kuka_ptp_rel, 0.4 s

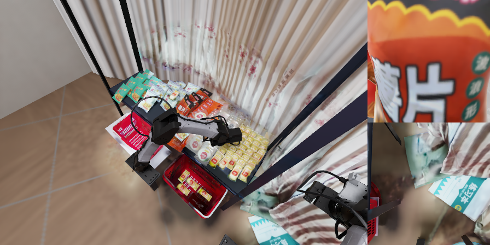R joints -13 78 98 -85 -6 -11, 275 -354 306, 45 1 -89, -1 -100 -1, 94. L joints -42 119 93 -57 -47 -8, 394 129 110, 54 49 -68, -29 -65 -70, 93. Camera -85 -67 867, 45 38 -81, 65 -76 0

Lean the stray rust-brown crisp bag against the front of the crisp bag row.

L: PTP_REL {A1 0.18, A2 0.14, A3 -0.14, A4 0.17, A5 -0.16, A6 0.00}
L: GRIP(88.4)
